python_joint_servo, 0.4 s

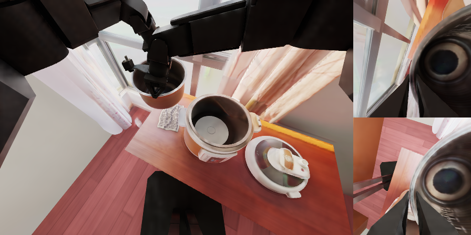R joints -91 4 106 -82 -100 13 62, 502 116 307, -16 25 -95, 98 -4 -18, 15. L joints 87 -20 -90 46 53 -62 -40, 725 112 320, 20 -29 -93, -97 5 -23, 14. Torso joints 35. Base. Camera 218 24 624, 50 3 -86, 2 -100 -2
right.servo_j([-1.585, 0.076, 1.846, -1.432, -1.753, 0.221, 1.084])
right.gripper.move(0.015)
left.servo_j([1.511, -0.350, -1.579, 0.804, 0.921, -1.073, -0.692])
left.gripper.move(0.014)
torso.move(0.035)
base.move(0.000, 0.000, 0.000)

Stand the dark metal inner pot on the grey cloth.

right.servo_j([-1.405, 0.033, 1.883, -1.355, -1.642, 0.104, 0.986])
right.gripper.move(0.000)
left.servo_j([1.374, -0.247, -1.550, 0.656, 0.479, -1.120, -0.297])
left.gripper.move(0.000)
base.move(0.000, 0.000, -0.001)
